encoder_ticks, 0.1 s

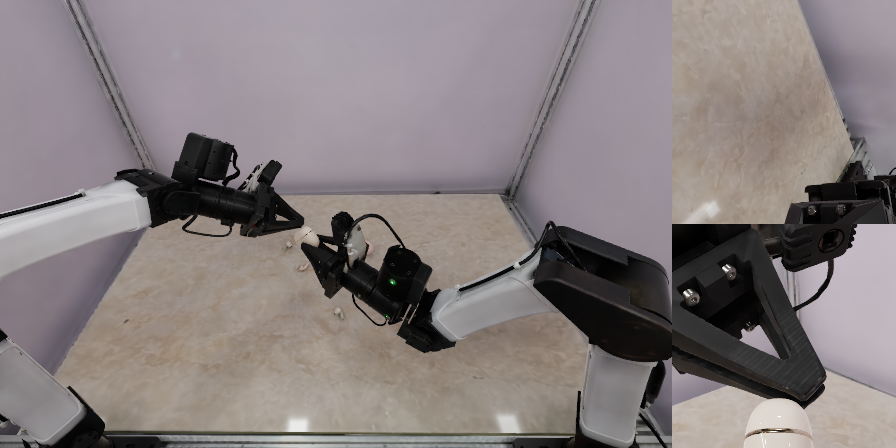R joints 59 108 50 66 8 2, 285 40 234, 61 78 14, 79 -61 -5, 23. L joints -33 92 78 -23 38 -37, 319 71 262, 19 -86 -47, -36 -51 78, 7. Camera -153 -16 674, 75 2 -67, 1 -100 -2
2724,3280,2620,2803,2137,2070,23,1676,3091,2930,1790,2480,1625,7

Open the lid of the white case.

2725,3283,2619,2801,2145,2067,0,1675,3093,2934,1776,2487,1629,6
